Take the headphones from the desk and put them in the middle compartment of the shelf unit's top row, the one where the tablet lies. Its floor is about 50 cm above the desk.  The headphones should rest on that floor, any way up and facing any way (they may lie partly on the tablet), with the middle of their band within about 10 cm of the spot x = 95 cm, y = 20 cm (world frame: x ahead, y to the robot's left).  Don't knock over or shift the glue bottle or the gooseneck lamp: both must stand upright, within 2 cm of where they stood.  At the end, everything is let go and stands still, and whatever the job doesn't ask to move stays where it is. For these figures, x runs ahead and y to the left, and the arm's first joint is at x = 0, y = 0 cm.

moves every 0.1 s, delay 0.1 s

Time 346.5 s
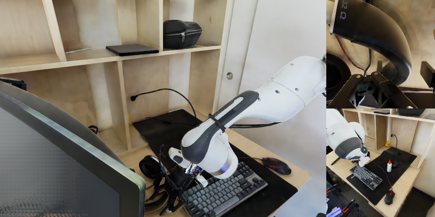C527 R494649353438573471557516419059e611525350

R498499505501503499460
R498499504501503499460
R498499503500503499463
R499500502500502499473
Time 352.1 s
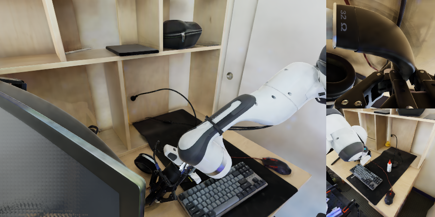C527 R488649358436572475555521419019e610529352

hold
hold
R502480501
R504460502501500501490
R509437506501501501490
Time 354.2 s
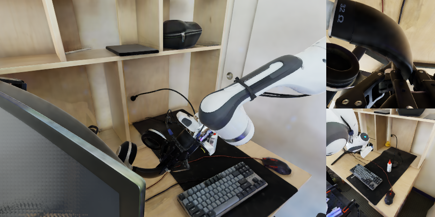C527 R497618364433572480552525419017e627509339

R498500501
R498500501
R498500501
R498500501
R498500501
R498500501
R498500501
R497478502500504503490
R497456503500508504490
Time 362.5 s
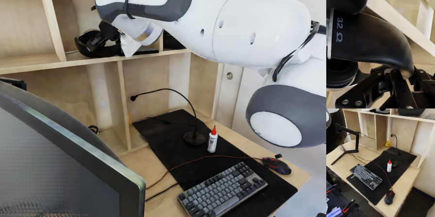C527 R431527425424555535473522406028e557525319

R501497499500500500540
R511479493500499501540
R522465489501499503540
R534451485501499503532
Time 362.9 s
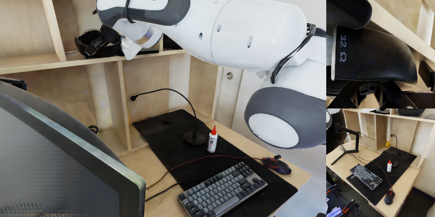C527 R432528427424555536472522407067e558523319

R542442478500498504522
R546440472499497503512
R549442470498496502500
R550447470498496500500
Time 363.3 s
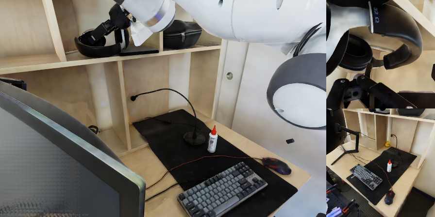C527 R442511426422551537470521407089e564512314

R550452470497496498500
R539468473497496498500
R526482477498497498500
R516494481498497498500
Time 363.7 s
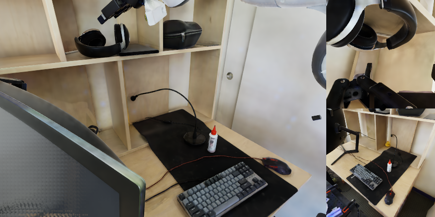C527 R452499422421551535470519406089e571503309

R510500484499497497500
R508500486500497497500
R509497487500498498500
R509495489
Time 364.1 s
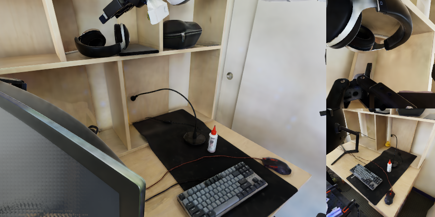C527 R453500420422552534471518406089e573500307

R508495492
R506498495
R503501499
R500502501
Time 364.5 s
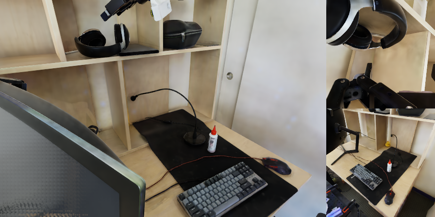C527 R455499418421553533473518405089e575498305

R498502502
R497501502
R497499502
R497499502
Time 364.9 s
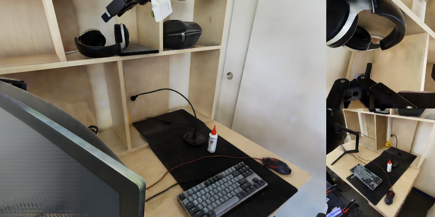C527 R455500417422553532473518405089e575498305

R497499503
R498499503
R498499503
R498499503
R498499503
R498499503
R498499503
R499499503
R500499503
R501499503
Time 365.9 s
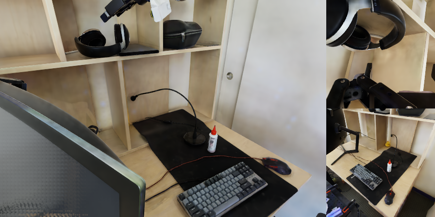C527 R455500418422553533473519405089e574498305

R501499502
hold
hold
hold
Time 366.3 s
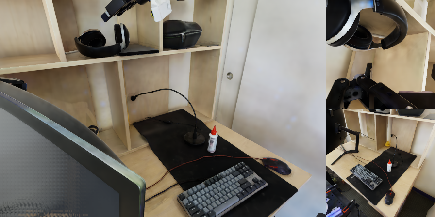C527 R455499418422553533473519406089e574498306

done
